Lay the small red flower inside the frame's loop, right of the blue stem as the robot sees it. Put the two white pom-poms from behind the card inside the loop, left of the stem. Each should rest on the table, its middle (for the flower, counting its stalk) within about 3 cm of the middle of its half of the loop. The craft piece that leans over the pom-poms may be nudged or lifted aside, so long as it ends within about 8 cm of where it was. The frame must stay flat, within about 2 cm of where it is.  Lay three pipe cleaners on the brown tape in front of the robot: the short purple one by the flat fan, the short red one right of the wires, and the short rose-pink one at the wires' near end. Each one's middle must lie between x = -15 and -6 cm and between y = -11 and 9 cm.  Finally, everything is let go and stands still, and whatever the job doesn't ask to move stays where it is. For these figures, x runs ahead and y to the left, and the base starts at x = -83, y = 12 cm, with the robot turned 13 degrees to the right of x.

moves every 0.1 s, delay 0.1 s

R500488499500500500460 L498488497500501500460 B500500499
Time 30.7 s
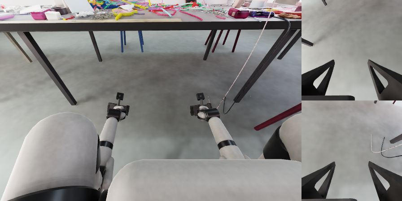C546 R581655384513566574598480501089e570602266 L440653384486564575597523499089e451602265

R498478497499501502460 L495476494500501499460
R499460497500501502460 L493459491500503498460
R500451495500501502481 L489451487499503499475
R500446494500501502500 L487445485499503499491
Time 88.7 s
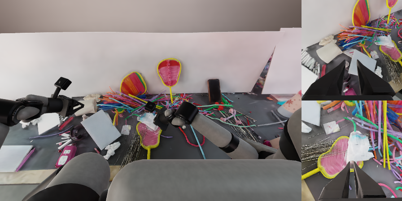C545 R504634337456585530546492588010e587594273 L415602340531569565591498458030e415578226

R541500499496500494500e530471505
R543499502497500493500
R542498502497500493500
R538498498495499494500
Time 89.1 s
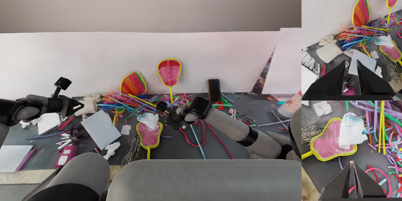C545 R520635336464590524546495589010e597585273 L415602340531569565591498458030e415578226

R539500499495499494500
R540502500495500494500e522464502
R540504500495500494500e520463503
R540511502497501493500
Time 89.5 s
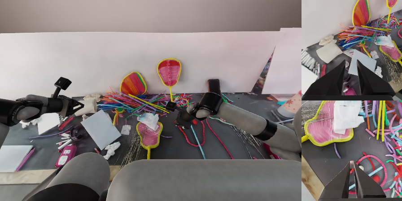C545 R533635335469594516545499589010e605575273 L415602340531569565591498458030e415578226

R534516500498500495500
R525517497497500497500
R519513497498500498500
R512512499
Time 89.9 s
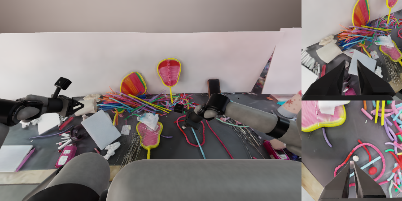C545 R545640336475596514545499589010e609568272 L415602340531569565591498458030e415578226

R508513497e502494500
R508515496e501494500
R509510499
R507505504
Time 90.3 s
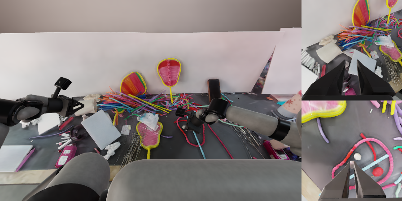C545 R547646334475596512544501590010e610567272 L415602340531569565591498458030e415578226

R507505502
R507507501
R507508501
R506507499
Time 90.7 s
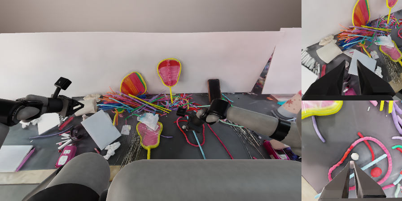C545 R548647335475596513545500590010e610567271 L415602340531569565591498458030e415578226

R504504499500500499516
R503502499500500499516
R503502499500500499511
R502501500
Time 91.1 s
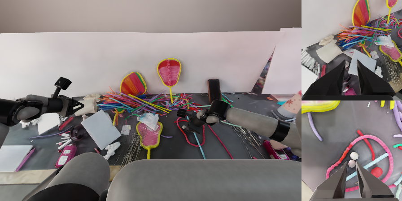C545 R549648335475596513545499589024e610567271 L415602340531569565591498458030e415578226

R502501500
hold
hold
hold
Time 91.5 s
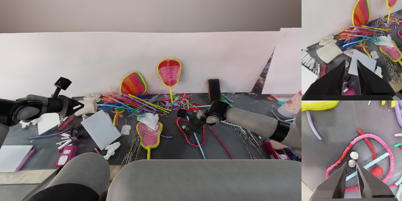C545 R550649335476596513545499589024e610566271 L415602340531569565591498458030e415578226

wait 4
R501488498
R501477497500499500500
R487465496499494498500
R474460497499489495500
R462471494499486495500
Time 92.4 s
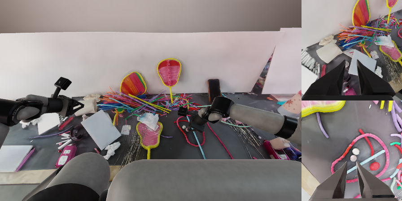C545 R549642332479597510541500591024e611563273 L415602340531569565591498458030e415578226

R456482495500485496500
R464490495500488496500
R467496495499489496500
R469498497500490496500e476494527
